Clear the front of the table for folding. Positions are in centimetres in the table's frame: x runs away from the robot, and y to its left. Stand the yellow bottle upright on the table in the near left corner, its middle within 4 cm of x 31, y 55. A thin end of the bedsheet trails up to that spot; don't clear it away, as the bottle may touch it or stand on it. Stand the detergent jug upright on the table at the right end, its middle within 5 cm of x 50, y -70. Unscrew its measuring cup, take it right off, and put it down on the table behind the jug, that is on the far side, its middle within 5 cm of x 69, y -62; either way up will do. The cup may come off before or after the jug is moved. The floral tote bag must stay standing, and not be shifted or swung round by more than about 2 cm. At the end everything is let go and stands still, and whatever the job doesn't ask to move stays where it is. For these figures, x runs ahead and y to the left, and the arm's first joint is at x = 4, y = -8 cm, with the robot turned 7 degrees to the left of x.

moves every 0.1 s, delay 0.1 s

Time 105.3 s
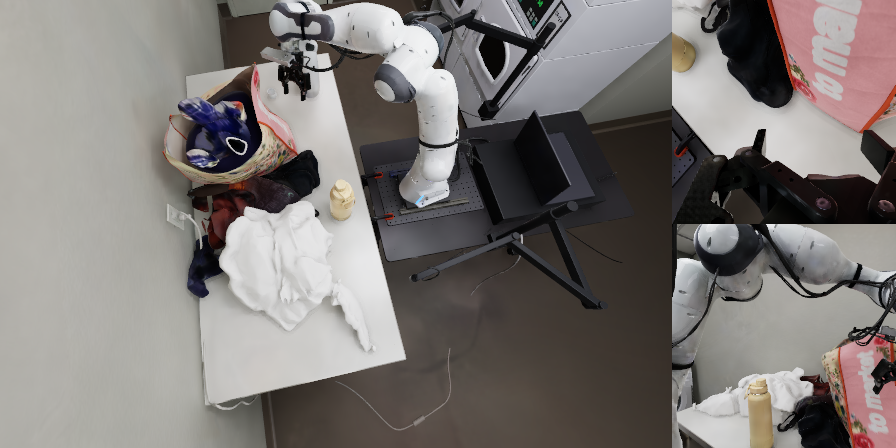C572 R463741455493587451419523553089e554651411

R562481417493469509500
R559483417495469509500
R555485417496469509500
R552487418497468508500
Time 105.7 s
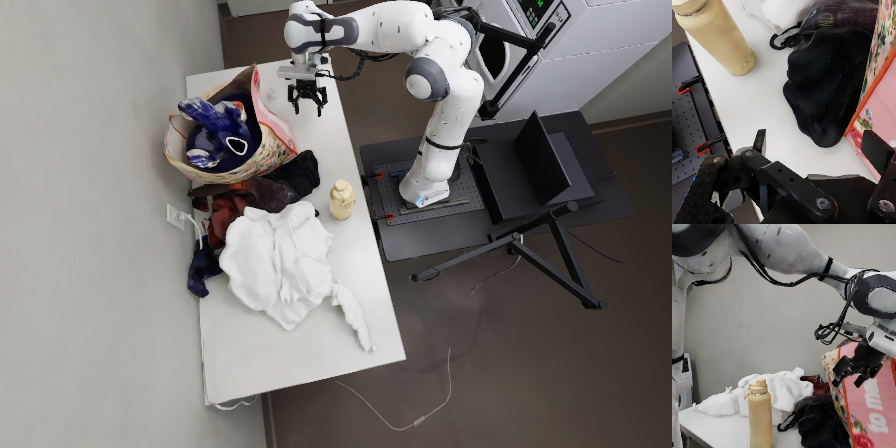C572 R478736428501581441404517523089e570642404

R548488419498468507500
R545490421498468507500
R542490422498469507500
R540491424498469506500
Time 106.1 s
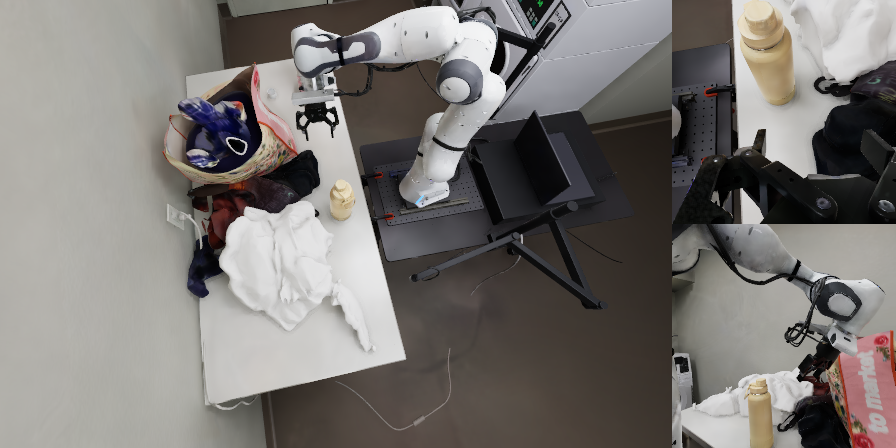C572 R490733400513577438401508490089e584638398

R536492430499471505500
R531492436498473505500
R523493453499479504500
R516493467499484503500
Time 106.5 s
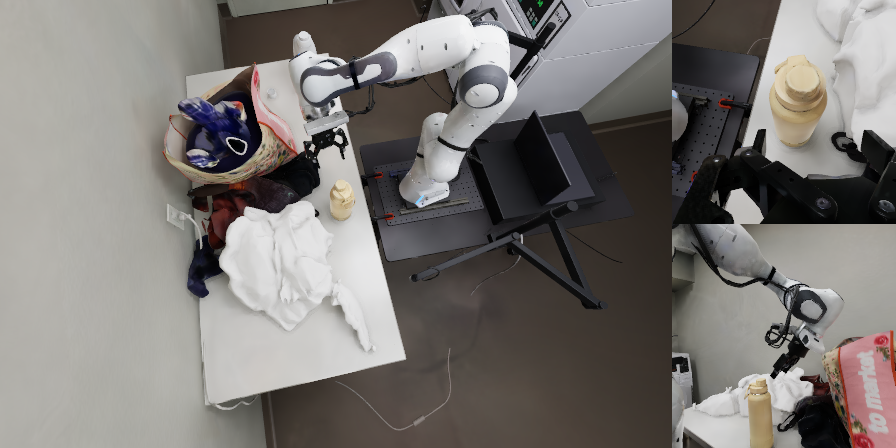C572 R501732375527576441408501460089e592638395

R507493485499492502500
R501493497499497501500
R498494505
R496494507
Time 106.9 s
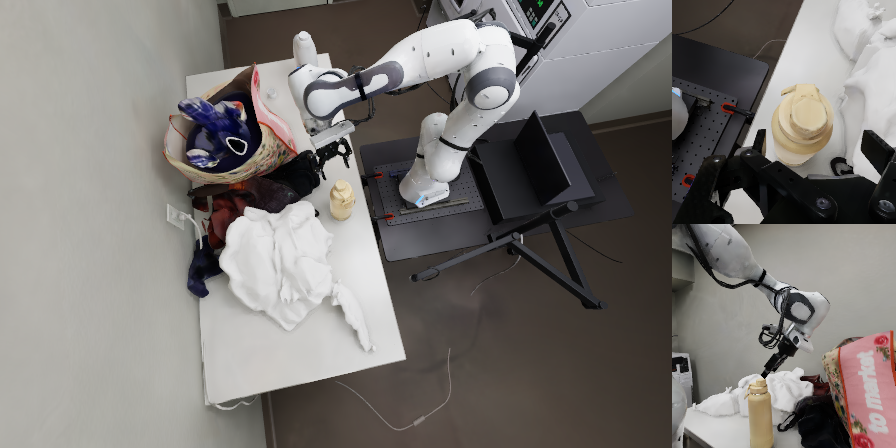C572 R505731367531576443413498450089e595638394

R496494507
R495494507
R496494507
R496494506
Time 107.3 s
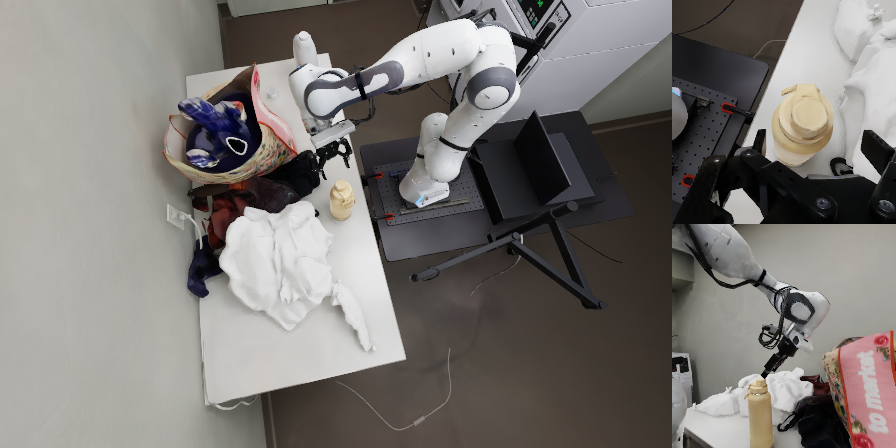C572 R505731367531576443413498450089e595638394

R497495505
R498497503
hold
hold
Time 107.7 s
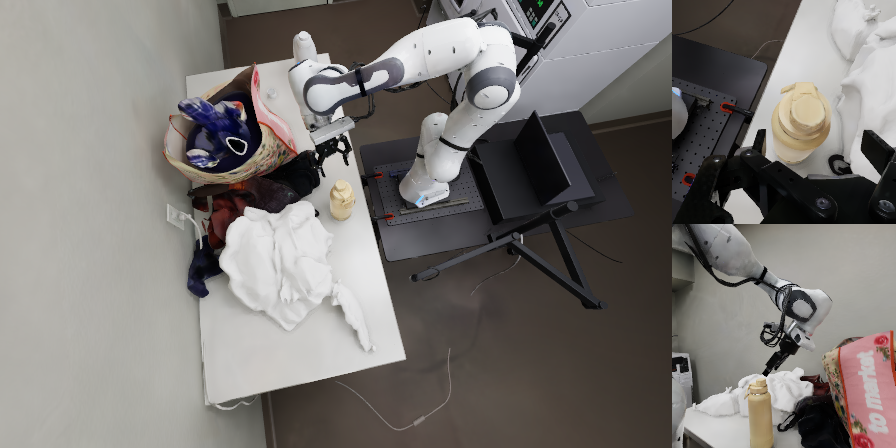C572 R504730369530576442413497451089e595638394

R499502500
R499503500
R499502500
R499502500
hold
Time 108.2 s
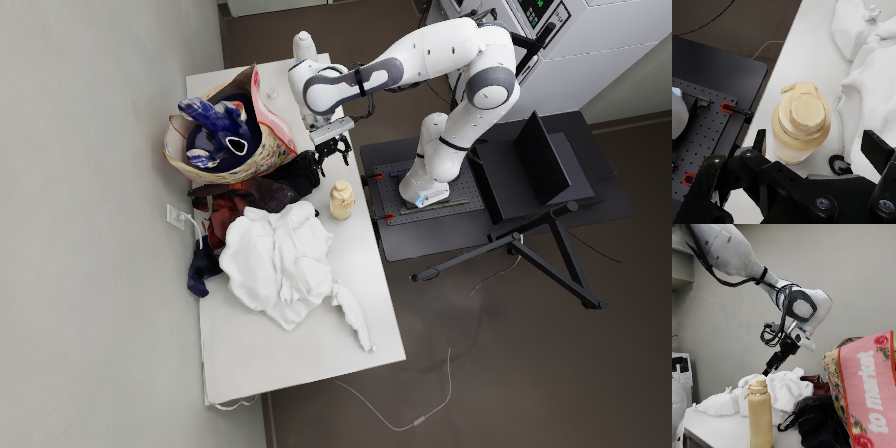C572 R504730369531576442413498451089e595638394

hold
hold
hold
hold
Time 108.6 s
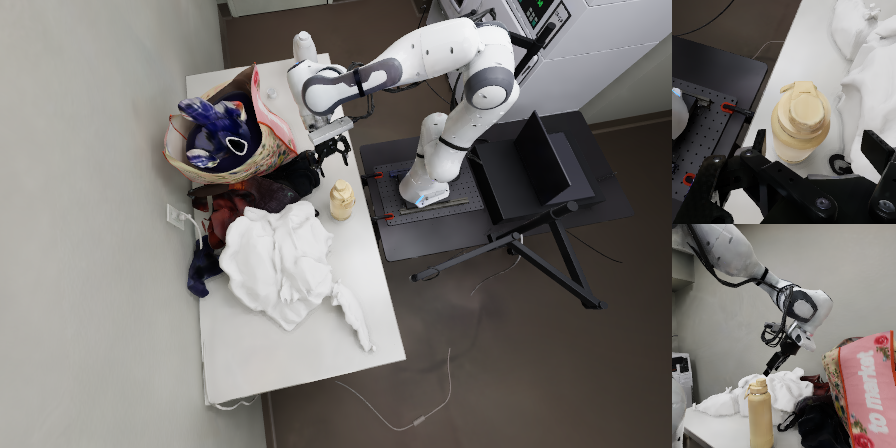C572 R504730369531576442413498451089e594638394

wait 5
R503507494
R506515487
R511527478
R514538471
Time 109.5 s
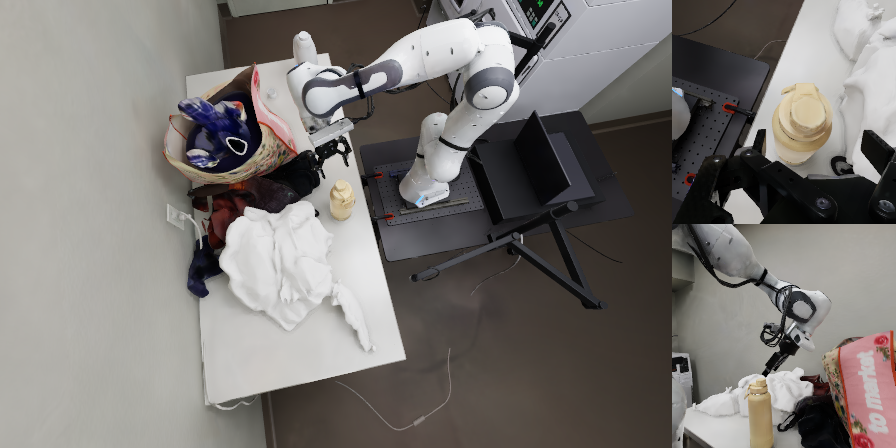C572 R505731367532576444413499450089e594638394

R514540470
R513538471
R510529477498503501500
R507523481498503502500
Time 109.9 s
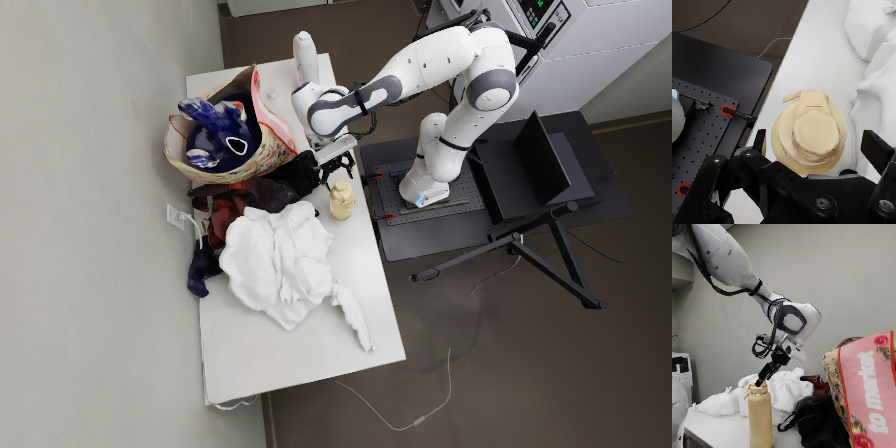C572 R509741360534577446415501448089e594637393

R503515487498503502500
R500509491497503502500
R499506494497504502500
R498504495497504502500
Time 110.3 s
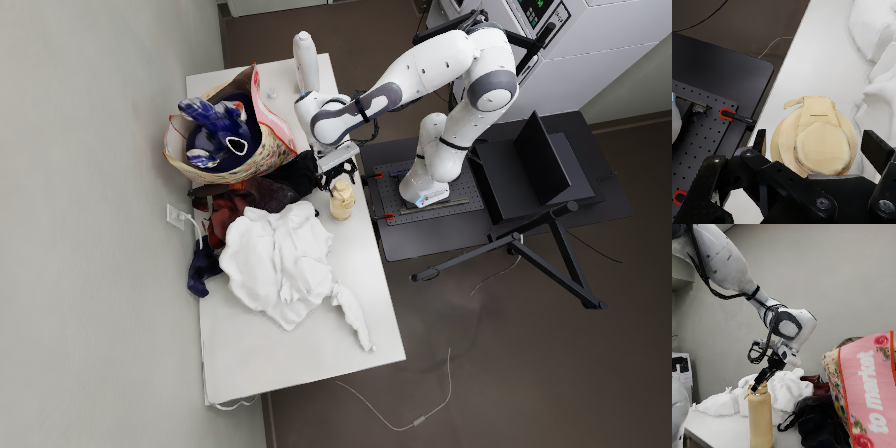C572 R511745357535577446415502448089e594637393

R498504495497504502500
R498504495497503502500
R499504497498503502500
R500502498
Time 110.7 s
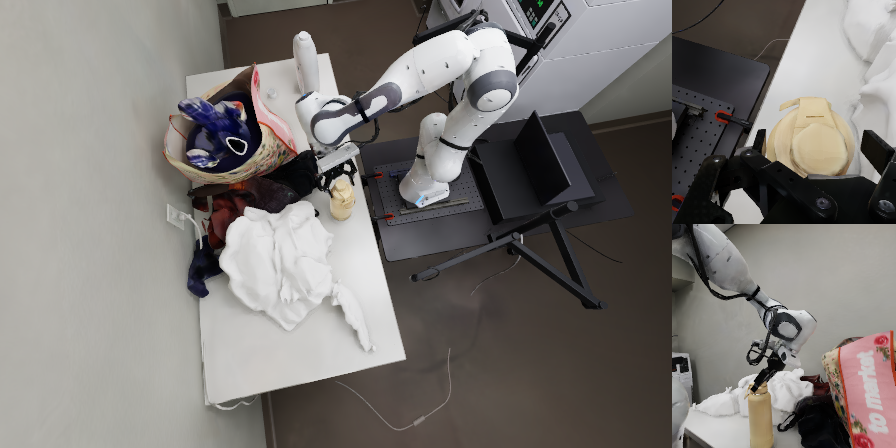C572 R510746356533576444413501450089e594637393

hold
hold
R501498501
R501498501
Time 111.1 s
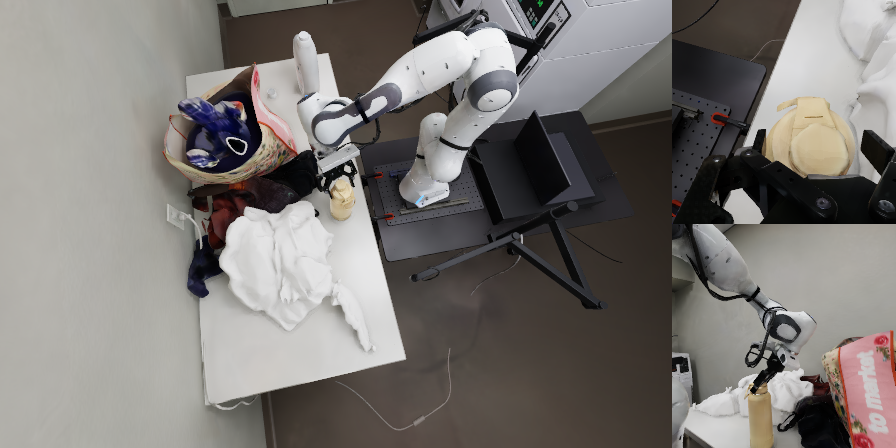C572 R510746356532576443413500451089e594637393

hold
hold
hold
hold
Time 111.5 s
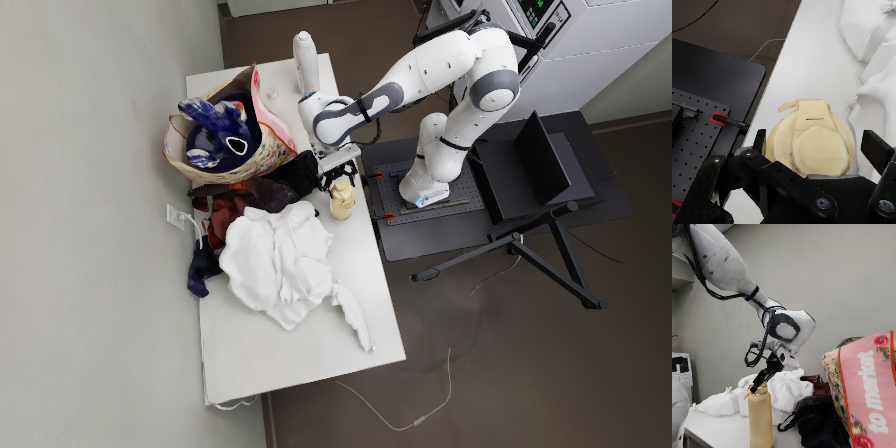C572 R510746356531576443413499451089e595637393

hold
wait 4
R500501500500499500460
R500501500500499500460
R500501500500499500460
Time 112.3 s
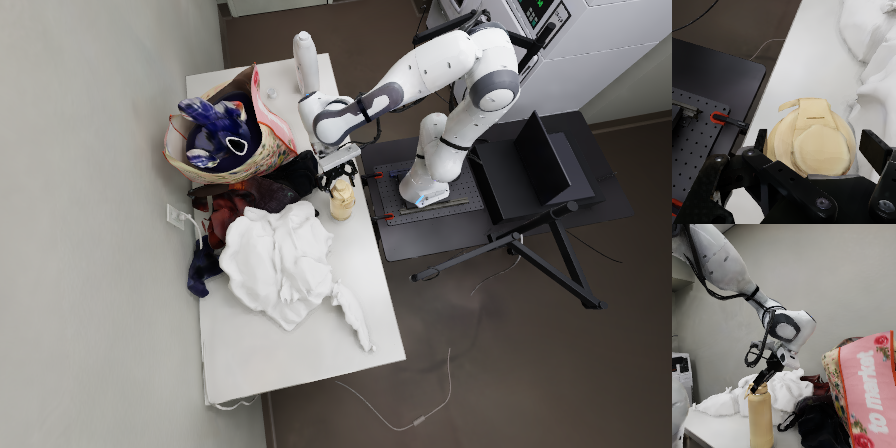C572 R510746356531576443413499451082e595637393

R500501500500500500460
R500501500500500499460
R500501500500500499460
R500501500500500499460
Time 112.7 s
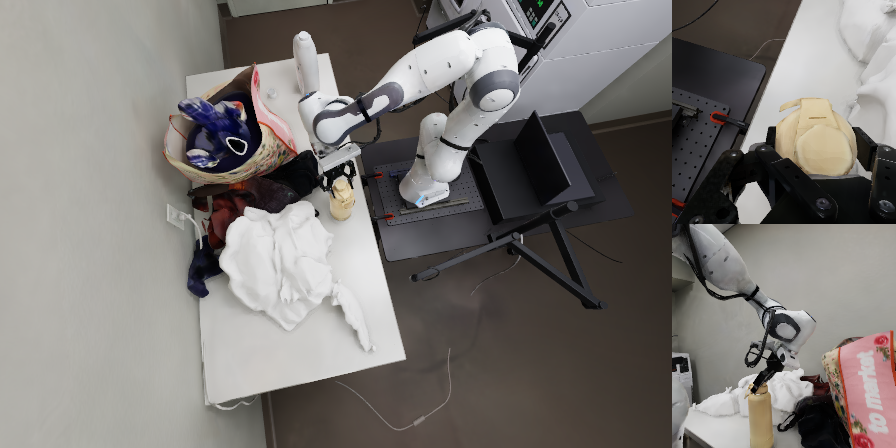C572 R510746356531576443413499451072e595637393

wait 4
R500492498500499500490
R501483497
R506471485500494500490
R510460474500490500490
R517454452501483500490
R522453437501478501490
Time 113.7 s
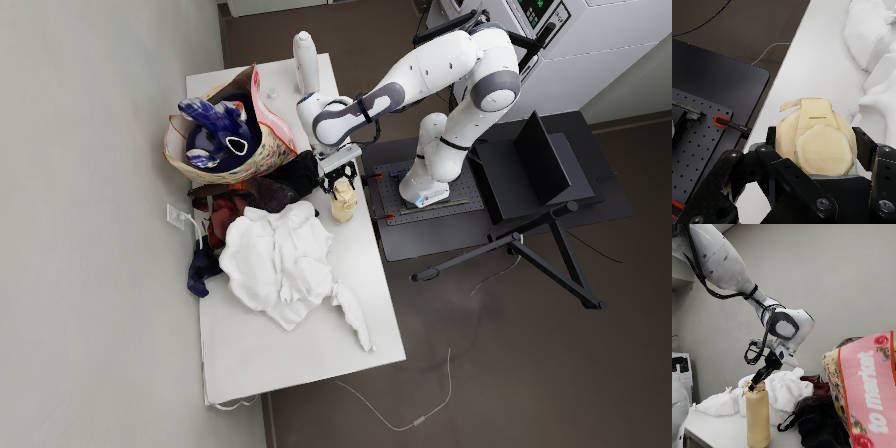C572 R512743352535575444416499446072e595637392

R527458423502475501490
R530463416502474500490
R530468412501474500490
R528472410501474499490
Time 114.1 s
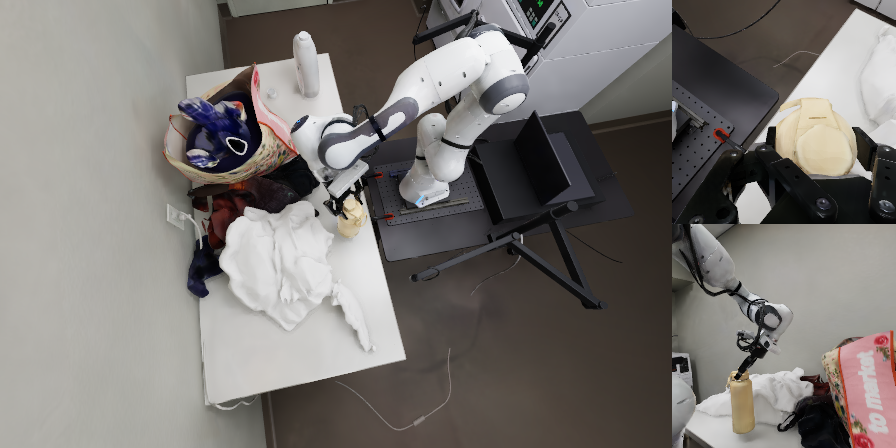C572 R521735331547577456433498425071e595637390

R524475409500475498490
R521477408500476498490
R517478407501477497490
R515478406501478497490
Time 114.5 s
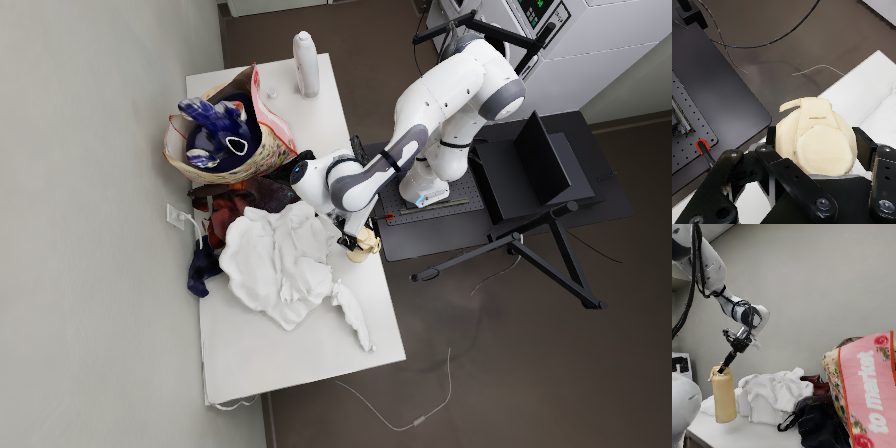C572 R530731306556577470456497410071e588638384

R511480405501479497490
R507482405502480498490
R502486405503482499490
R498489405503484499490
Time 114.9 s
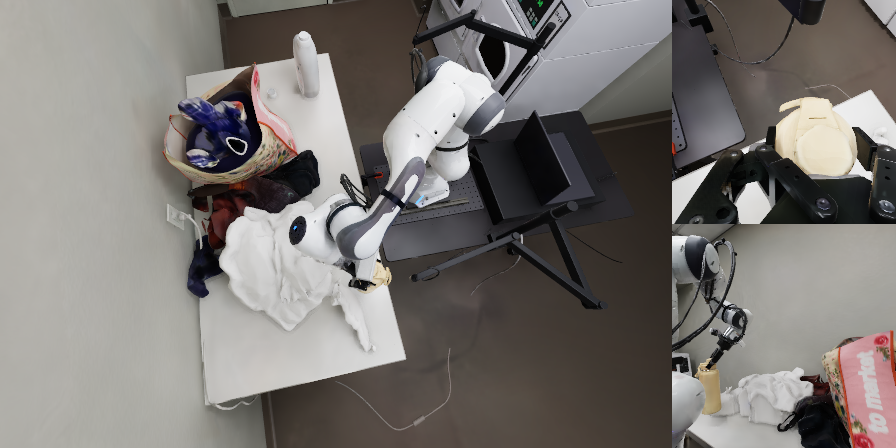C572 R536729278562576482477496403071e573642372

R498492404503488500490
R499494404503491500490
R503499411504496500490
R506503417504499500490
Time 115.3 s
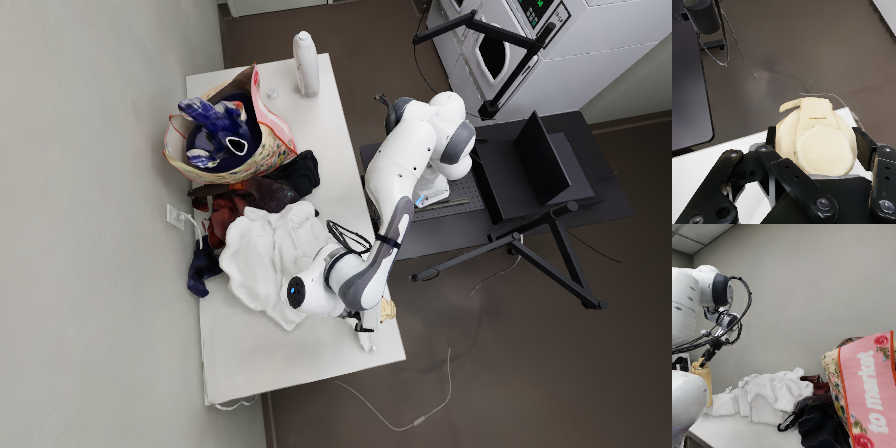C572 R539731252565576490490496401071e558653357

R506511433503501500490
R506517446503502501490
R502520463502502501490
R499519473502502502490
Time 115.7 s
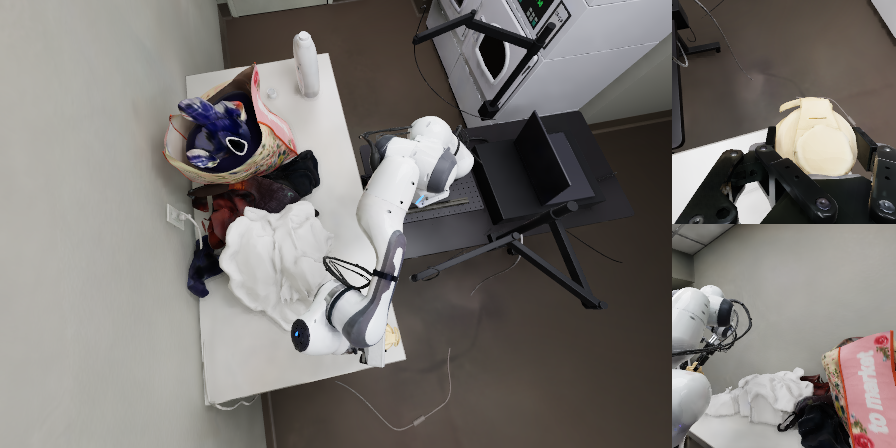C572 R542739234566575493491498400071e551666343

R498513481501502503490
R497507486501502503490
R500500500500500500490
hold
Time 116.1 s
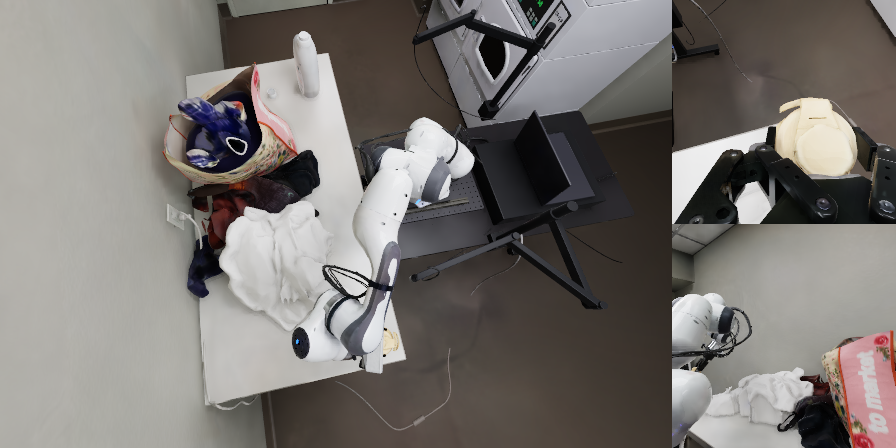C572 R543745231568573493491499400072e550671340

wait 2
R504501500500500502490
R507502499500500504490
R508502499501500504490
R509502500501500505490
R507502500501500505518
R505502500501500505517
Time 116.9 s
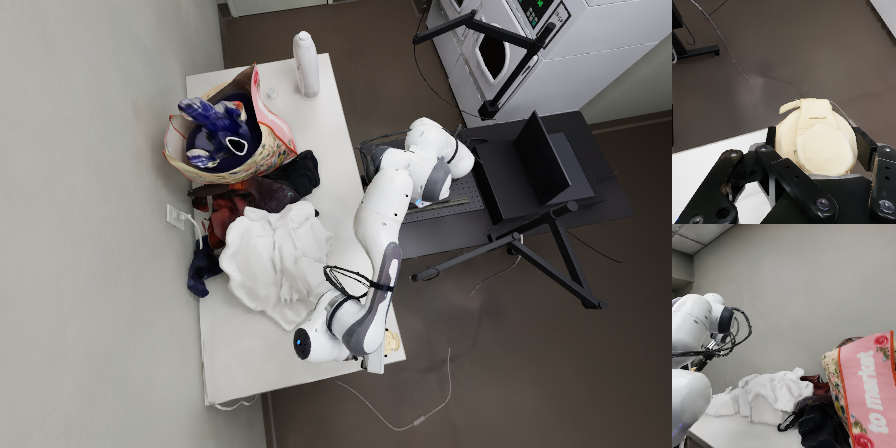C572 R544746230568573493491499400072e550671340

R504502500501500505517
R503501501501500505512
R502498500500500505500
R501496500500500505500
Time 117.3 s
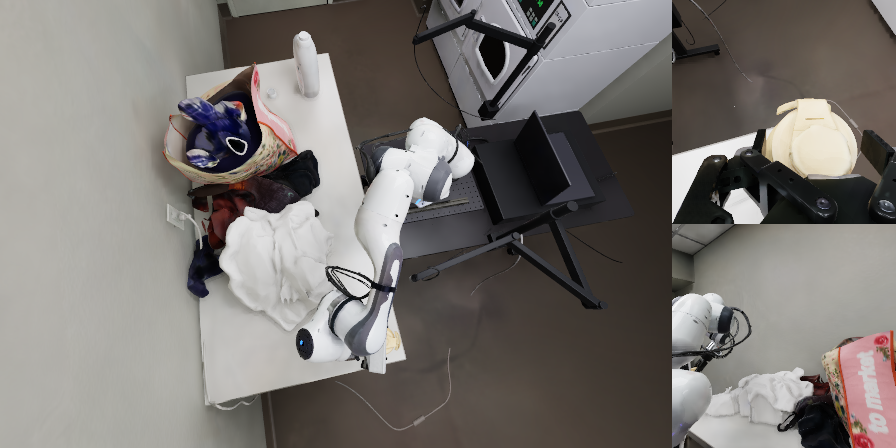C572 R545747230567574493491499400089e550671340

R501495501500500504500
R501495503501500503500
R500496503
R499499502
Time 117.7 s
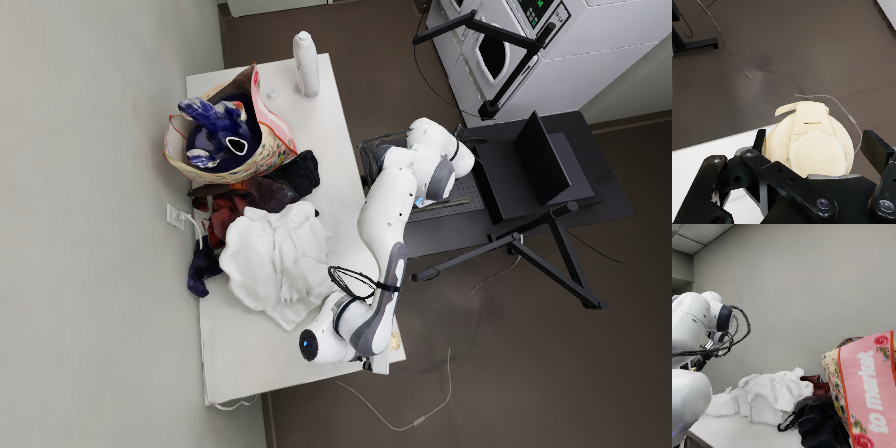C572 R545746230565576493492498400089e551669340

hold
R499502500
R494495500
R489486500
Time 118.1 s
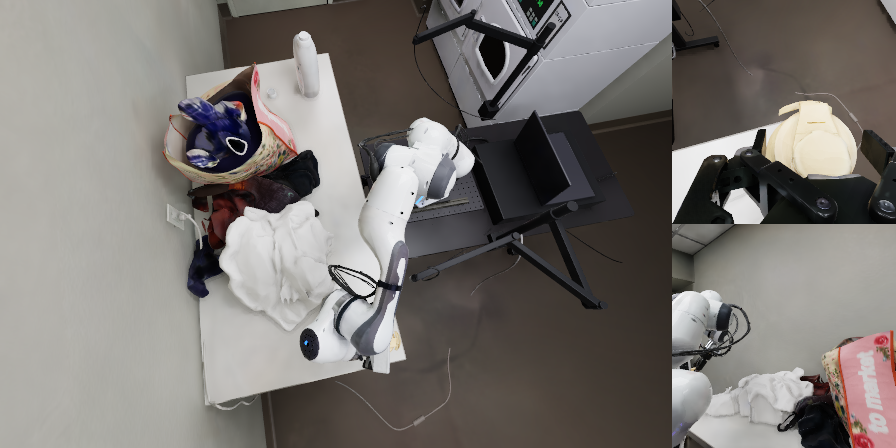C572 R545746231564576494491499400089e552669340

R483476500
R478466501
R472459502
R468457502
